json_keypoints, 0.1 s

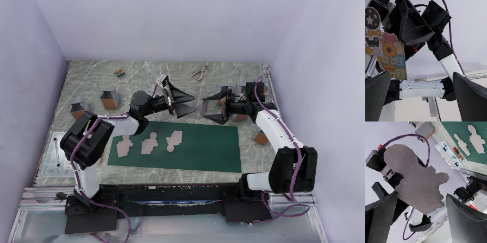R 301 -155 222, 40 78 -47, -67 -9 -73, 68. L 297 -87 263, 20 -97 16, -7 15 99, 87. Camera -160 24 952, 48 -9 -87, -8 -100 6
{"right": {"points": [252.5, -249.5, 277.9, 330.9, -151.3, 254.1, 271.4, -159.4, 189.2]}, "left": {"points": [273.2, 28.8, 243.4, 293.3, -79.0, 315.7, 300.7, -95.4, 210.5]}}

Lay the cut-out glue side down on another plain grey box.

{"right": {"points": [251.7, -256.1, 304.9, 323.5, -152.5, 308.1, 278.1, -148.1, 245.4]}, "left": {"points": [276.4, 18.5, 241.1, 302.6, -86.1, 316.3, 305.8, -106.0, 210.6]}}
